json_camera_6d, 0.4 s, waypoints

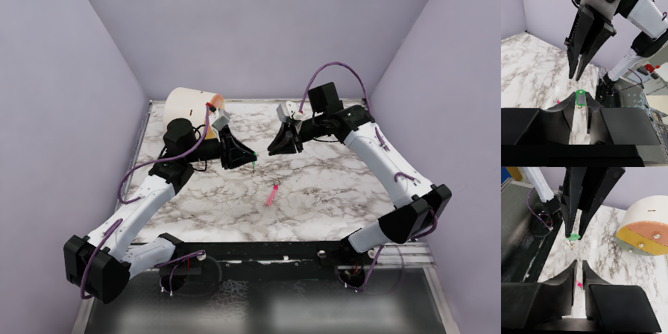R 61 -53 652, -93 31 18, -22 -88 41, 12. L 0 -38 632, 98 -16 13, 20 59 -79, 20. Camera 852, 0 -49 -87
{"right": {"position": [0.061, -0.053, 0.652], "rotation": [-0.292, -0.344, -0.892, -0.216, -0.885, 0.412], "gripper": 0.012}, "left": {"position": [0.000, -0.038, 0.632], "rotation": [-0.048, -0.795, -0.605, 0.202, 0.585, -0.785], "gripper": 0.020}}

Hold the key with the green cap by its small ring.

{"right": {"position": [0.054, -0.032, 0.649], "rotation": [-0.318, -0.416, -0.852, -0.228, -0.838, 0.495], "gripper": 0.012}, "left": {"position": [0.007, -0.042, 0.620], "rotation": [-0.009, -0.606, -0.795, 0.230, 0.773, -0.592], "gripper": 0.008}}
